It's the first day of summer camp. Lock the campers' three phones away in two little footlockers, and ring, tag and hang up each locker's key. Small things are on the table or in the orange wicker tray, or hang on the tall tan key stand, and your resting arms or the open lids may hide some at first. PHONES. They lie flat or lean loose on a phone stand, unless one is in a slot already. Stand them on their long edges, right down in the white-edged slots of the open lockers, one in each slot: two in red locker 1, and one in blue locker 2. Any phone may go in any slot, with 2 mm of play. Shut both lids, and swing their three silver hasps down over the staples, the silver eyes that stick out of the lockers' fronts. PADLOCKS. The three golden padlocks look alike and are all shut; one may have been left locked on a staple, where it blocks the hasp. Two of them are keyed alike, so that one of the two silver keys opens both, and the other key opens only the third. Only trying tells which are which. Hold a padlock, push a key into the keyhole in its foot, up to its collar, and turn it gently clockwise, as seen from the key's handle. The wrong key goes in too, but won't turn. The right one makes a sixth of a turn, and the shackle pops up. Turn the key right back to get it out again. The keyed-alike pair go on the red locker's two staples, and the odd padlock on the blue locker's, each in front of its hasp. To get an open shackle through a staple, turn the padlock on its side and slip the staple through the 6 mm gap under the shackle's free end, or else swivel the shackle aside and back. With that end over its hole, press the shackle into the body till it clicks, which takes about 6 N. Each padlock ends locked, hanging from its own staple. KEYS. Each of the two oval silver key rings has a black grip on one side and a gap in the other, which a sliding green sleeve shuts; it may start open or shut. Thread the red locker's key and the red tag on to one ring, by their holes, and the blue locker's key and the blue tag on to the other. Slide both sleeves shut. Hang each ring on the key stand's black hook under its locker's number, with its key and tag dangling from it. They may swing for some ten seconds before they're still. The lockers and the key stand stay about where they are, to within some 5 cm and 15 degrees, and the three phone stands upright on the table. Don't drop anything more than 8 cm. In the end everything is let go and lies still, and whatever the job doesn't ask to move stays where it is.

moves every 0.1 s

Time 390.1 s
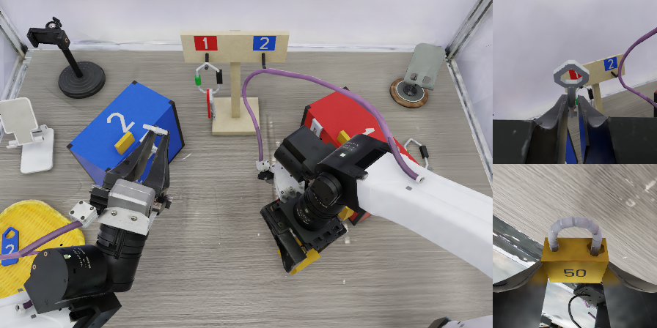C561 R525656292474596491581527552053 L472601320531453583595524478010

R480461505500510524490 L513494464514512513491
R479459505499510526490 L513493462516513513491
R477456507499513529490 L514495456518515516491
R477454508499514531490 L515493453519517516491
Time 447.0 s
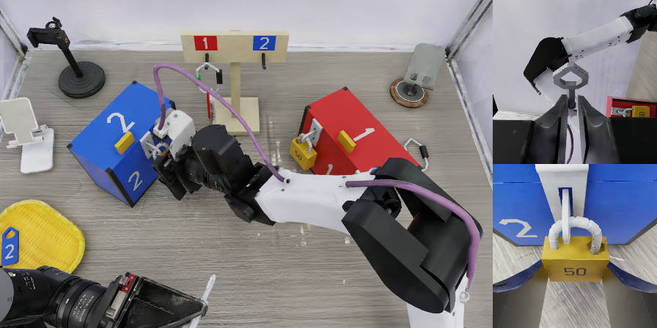C561 R464660338424541550555500584054 L489608263593489466511599496010

R500514500503500504490
R500517500503500504490
R501517500502500503490
R501520500
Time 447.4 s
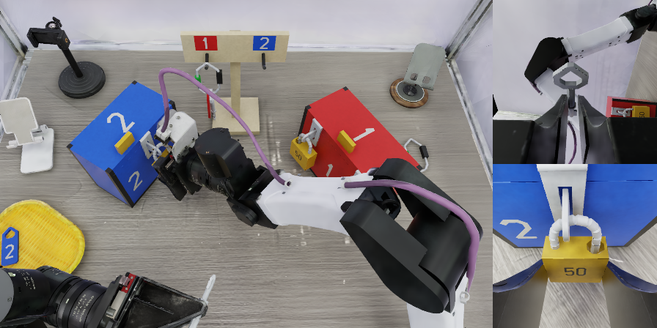C561 R464660338423538551555499584054 L489608263593489466511599496010

R501523500
R502526499
R502528499
R502528499
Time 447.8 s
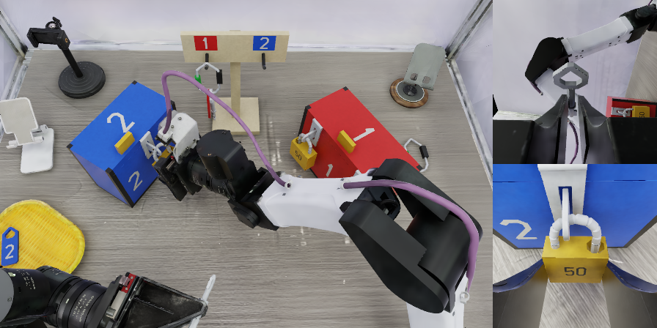C561 R464660338422536552555499584053 L489608263593489466511599496010

R502528499
R502528499
R502528499
R502528499
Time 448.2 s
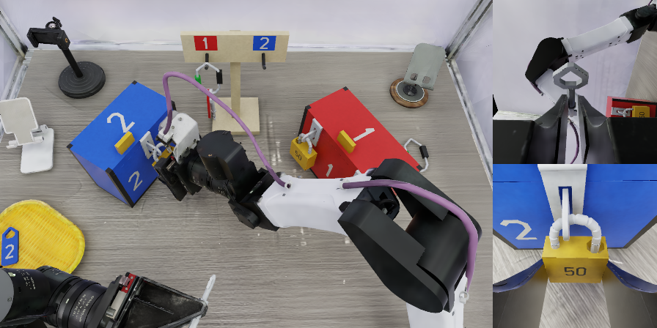C561 R464660338422536552555499584054 L489608263593489466511599496010

R502528499
R502527499
R503527498498499497490
R504526497497499496490
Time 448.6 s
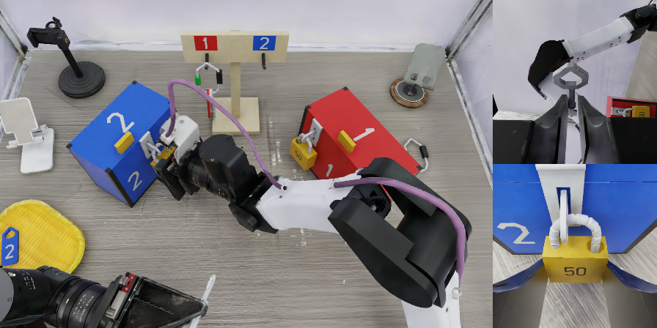C561 R463661339421531553555498583054 L489608263593489466511599496010

R505524496496499495490
R506521495495499495490
R506520495495499494490
R506520495495500494490
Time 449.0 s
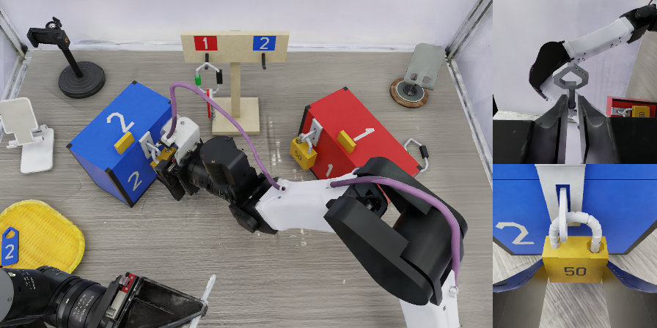C561 R462661339421530553555498584054 L489608263593489466511599496010

R507523494495500494490
R508526494495500494490
R508528494495500494490
R508529493495500494490
R509529493494500493490
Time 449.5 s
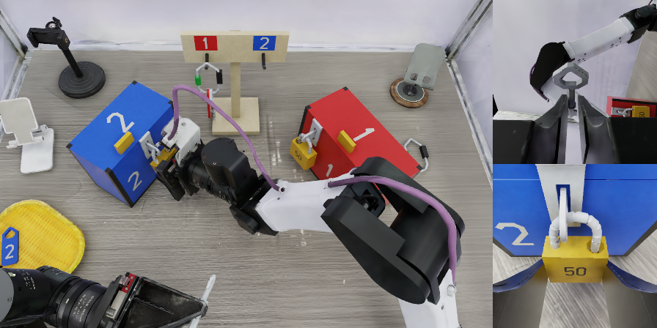C561 R462661340420528553555498584054 L489608263593489466511599496010

R509529493494500493490
R509529493493500492490
R509529493493500492490
R509529492493500492490
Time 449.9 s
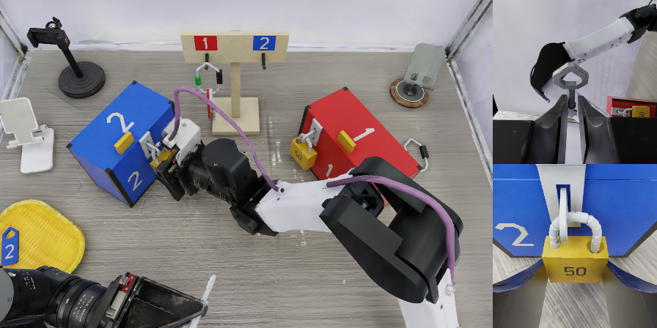C561 R462661340420527553555498584054 L489608263593489466511599496010

R509528492493500492490
R509528493493500492490
R510526495494501492490
R509525495494501492490
R509525494494501492490
R509524494494501492490
R509524494494500492490
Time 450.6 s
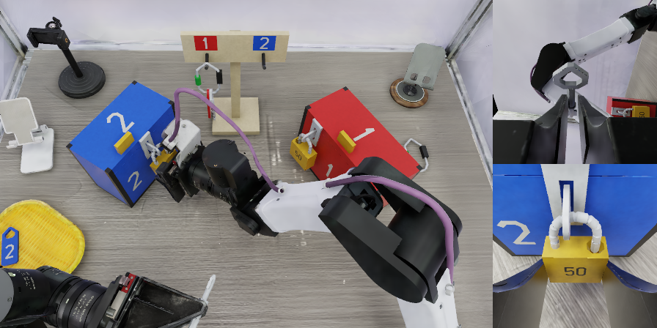C561 R462662339419527552554498584054 L489608263593489466511599496010

R508524494494500492522
R508523494494500492522
R508523493494500493521
R502504499
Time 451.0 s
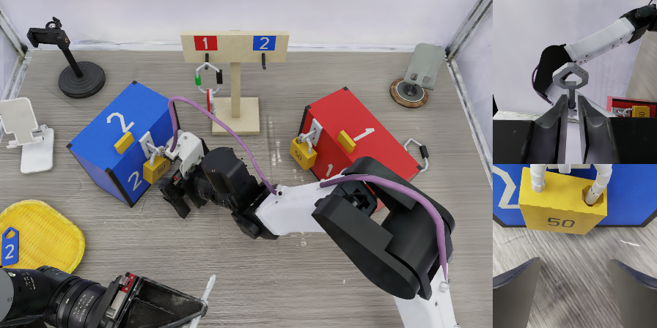C561 R466674336423541549554500584074 L489608263593489466511599496010

R495481506504500504500
R491473509506500507500
R491473508506500507500
R491473508506500507500
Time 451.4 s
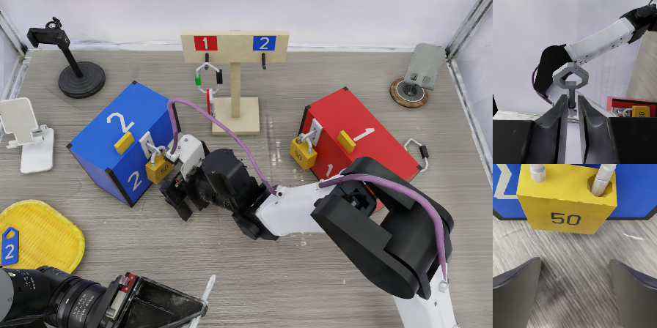C561 R466674335423542549554500584074 L489608263593489466511599496010

R491474507506500506500
R492477507505500505500
R494481505504500504500
R497486503502500503500
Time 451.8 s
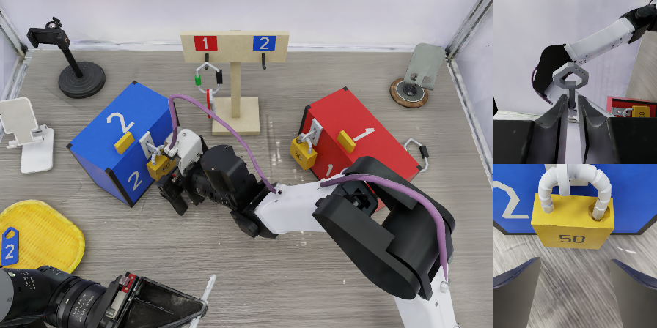C561 R464670337422537550554500584074 L489608263593489466511599496010

R499493501
hold
R501503499
R501504499
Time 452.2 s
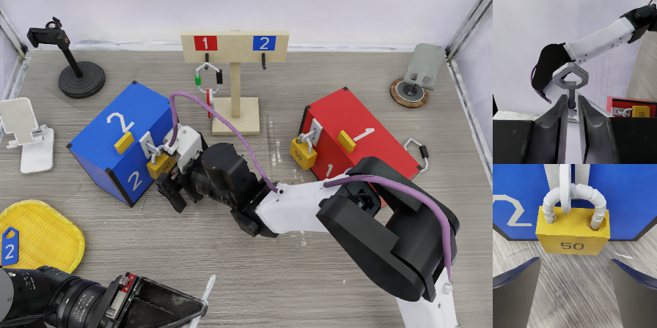C561 R464668337421535551554499584074 L489608263593489466511599496010

R501504499
R501504499
R501504499
R501504499
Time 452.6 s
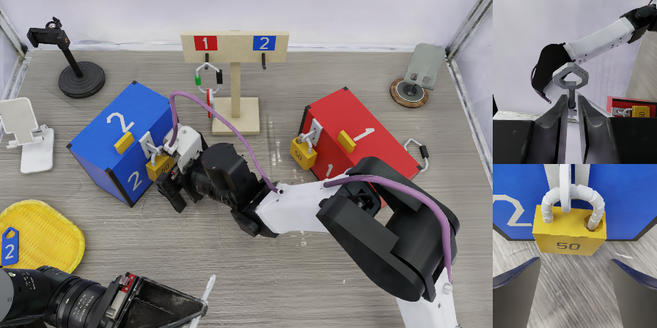C561 R464668337421535551554499584074 L489608263593489466511599496010

R501504499
R501503499
R501503499
R501504499
R501503499
R501503499
R501503499
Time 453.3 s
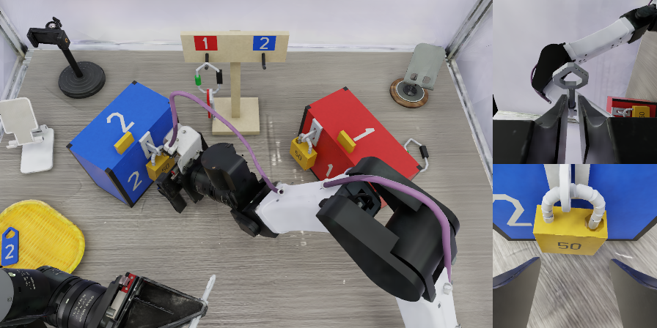C561 R464668337421535551554499584074 L489608263593489466511599496010

R501503499
R501502499
R501502499
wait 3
R503500498
R507499496
R515495490
R522492485
